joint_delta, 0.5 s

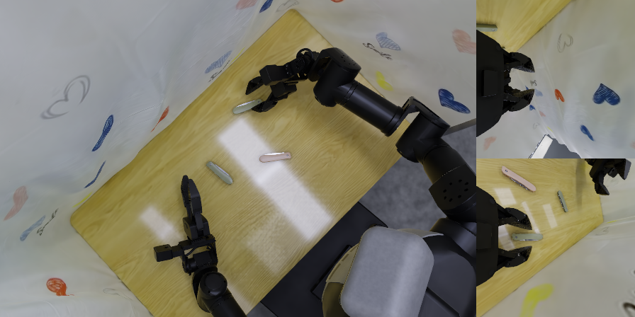R joints -26 -28 17 -76 10 27 64, 547 -219 57, 33 57 -76, 87 -50 1, 45. L joints -7 19 -17 -71 83 15 -51, 516 92 179, 70 -62 35, -47 -3 88, 45. Camera 359 62 1412, 7 -9 -99, -76 -65 0

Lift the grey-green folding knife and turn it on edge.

R499500498513510494509501 L500500500500500500500501
